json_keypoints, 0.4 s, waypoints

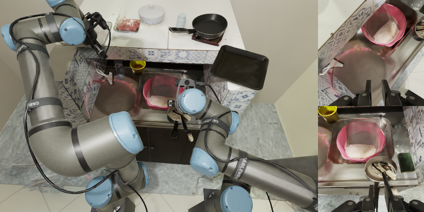R 374 -44 343, 56 0 -83, 0 -100 0, 19. L 556 341 454, 24 -22 -95, -75 -66 -4, 19. Camera -106 32 1018, 57 3 -82, 7 -100 1
{"right": {"points": [306.9, -44.1, 442.4, 374.1, -24.4, 343.1, 374.1, -63.1, 342.9]}, "left": {"points": [527.1, 366.9, 567.8, 541.7, 328.1, 453.5, 570.7, 353.8, 455.1]}}

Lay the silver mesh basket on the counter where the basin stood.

{"right": {"points": [307.1, -44.4, 442.2, 374.3, -24.6, 342.8, 374.3, -63.3, 342.7]}, "left": {"points": [606.7, 458.6, 575.1, 619.6, 443.8, 455.2, 655.8, 454.0, 464.0]}}
